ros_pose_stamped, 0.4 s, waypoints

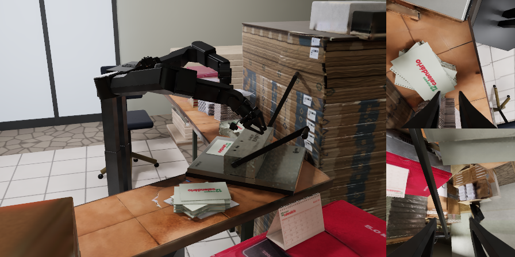R 718 -204 271, 72 -3 -69, 7 100 3, 44. L 413 303 228, 0 0 -100, -97 -25 0, 24. Camera 942 -1669 807, -32 88 -34, 94 34 0
right_pose: {position: {x: 0.7176, y: -0.2045, z: 0.2706}, orientation: {x: 0.039, y: 0.919, z: 0.000, w: 0.392}}
right_gripper: {position: 0.0443}
left_pose: {position: {x: 0.4134, y: 0.3034, z: 0.2276}, orientation: {x: -0.791, y: 0.612, z: 0.001, w: 0.001}}
left_gripper: {position: 0.0237}

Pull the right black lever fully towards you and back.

right_pose: {position: {x: 0.7619, y: -0.2354, z: 0.2625}, orientation: {x: -0.009, y: 0.907, z: -0.010, w: 0.421}}
right_gripper: {position: 0.0449}
left_pose: {position: {x: 0.4135, y: 0.3036, z: 0.2275}, orientation: {x: -0.791, y: 0.611, z: 0.001, w: 0.001}}
left_gripper: {position: 0.0248}
